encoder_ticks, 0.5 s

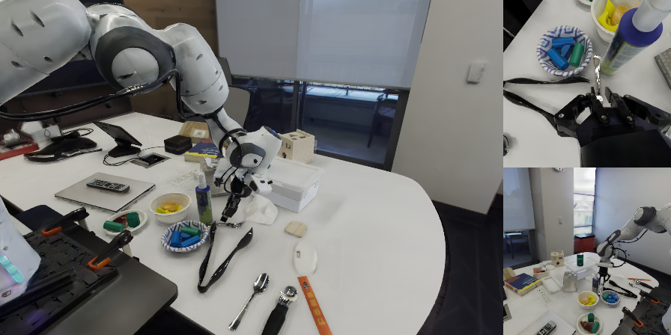R joints -39 62 20 -90 -3 127 37, 547 -144 48, -24 41 -88, 88 48 -2, 30. Camera -72 -651 614, 76 48 -43, 53 -85 -2
1602,2757,2277,1024,2011,3490,2475,30

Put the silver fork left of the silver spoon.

1614,2792,2271,1031,2006,3530,2470,30
